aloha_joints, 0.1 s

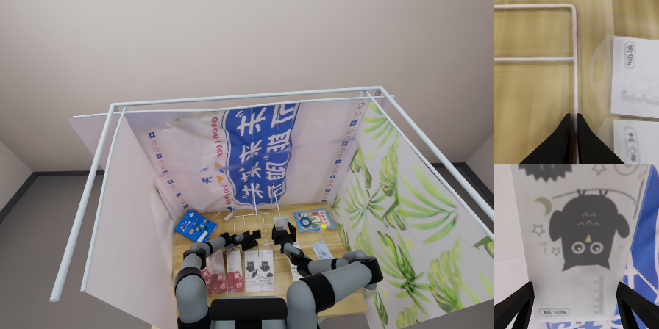R joints -61 57 -109 -107 -120 43 -49, 446 -170 245, 97 7 -23, -7 100 0, 71. L joints -41 10 -79 -44 27 -7 -33, 449 -42 13, 5 -67 -74, -100 -7 0, 6. Camera -117 -12 1316, 68 0 -74, -2 -100 -3
[-0.720, 0.177, -1.381, -0.776, 0.474, -0.114, -0.574, 0.06, -1.063, 0.996, -1.894, -1.865, -2.098, 0.751, -0.862, 0.79]

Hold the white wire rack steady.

[-0.720, 0.177, -1.380, -0.776, 0.474, -0.114, -0.574, 0.00, -1.079, 0.969, -1.902, -1.835, -2.058, 0.749, -0.831, 0.74]
